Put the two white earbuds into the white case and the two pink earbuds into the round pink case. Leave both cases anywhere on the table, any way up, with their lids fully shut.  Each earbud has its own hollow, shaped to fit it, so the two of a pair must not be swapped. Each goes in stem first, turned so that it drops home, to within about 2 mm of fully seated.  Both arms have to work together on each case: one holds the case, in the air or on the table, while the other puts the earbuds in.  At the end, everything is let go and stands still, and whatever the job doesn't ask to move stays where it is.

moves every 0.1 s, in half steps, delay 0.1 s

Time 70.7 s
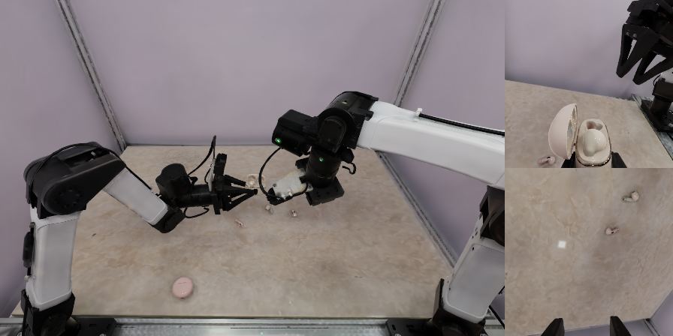C540 R535609356505595530477472593032 L499616369599490504502482402023

R559498505496558516500 L484484506499494497500
R557498504496558516500 L485484505501494498500
R554498506494558515500 L485484505501494498500
R540506508494558515500 L488484503
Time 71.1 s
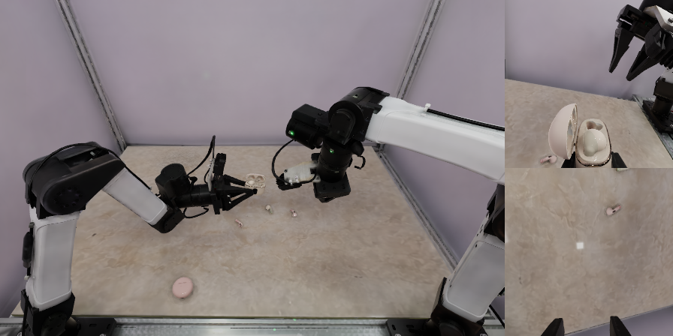C540 R542610358507597525505475597032 L498615370599490505503482402023

R528514512494558515500 L492488503
R501528518494558515500 L497496501
R482542527492558514500
R466554535490560513500 L500504500
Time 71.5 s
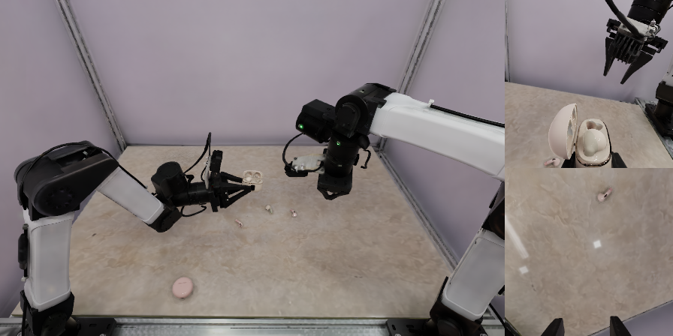C540 R546612361507598519531479593032 L497613370599489507505483402023

R453554545493560517500
R446544551500562520500
R445538553504562521500
R444538555504562521500
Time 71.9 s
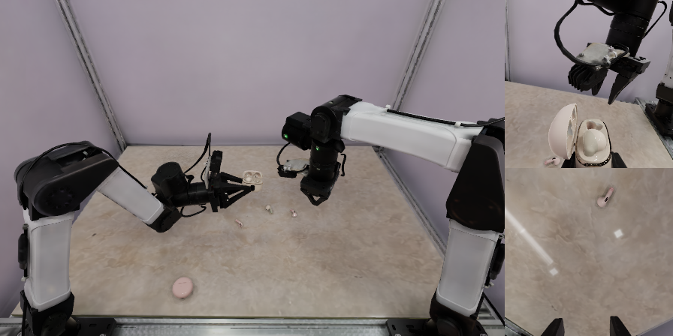C540 R540622366508599510555487582032 L497613370599489507505483402023

R444540555502562520500
R444542556500562520500
R444542555500562520500
R444542555500562520500
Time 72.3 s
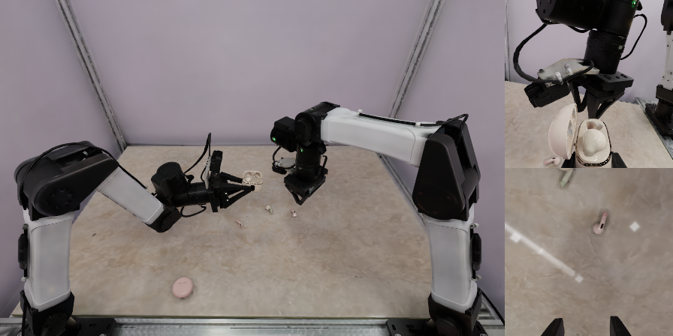C540 R533630373505600506576493565032 L497613370599489507505482402023

R445542553500562520500
R444540555500562520500
R444540555499562519500
R446540555499562519500
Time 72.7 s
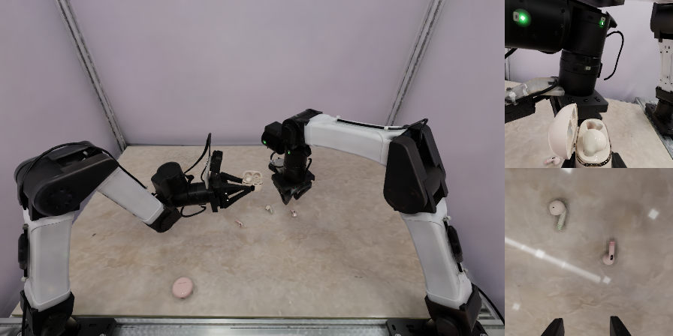C540 R525638379500600503591499542032 L497613370599490507505482402023

R450538553499560519500
R462526538500546515500
R466520534501540513500
R470512531502536512500
